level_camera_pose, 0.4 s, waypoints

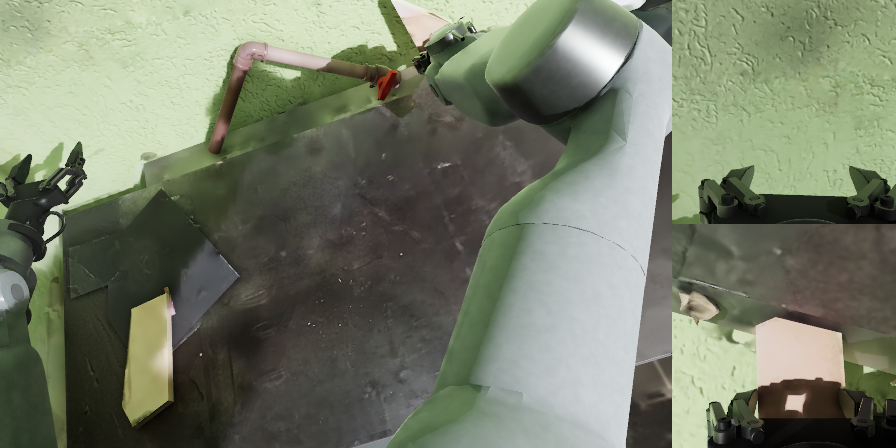R 21 796 711, -5 65 76, -90 29 -32, 73. L -596 600 445, -11 25 96, 99 0 12, 89. Camera 854, -20 89 41, 97 22 0
R505699428495565576410529468073 L351650361489525596599500512089

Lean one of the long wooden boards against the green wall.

R505701428495565576410530468033
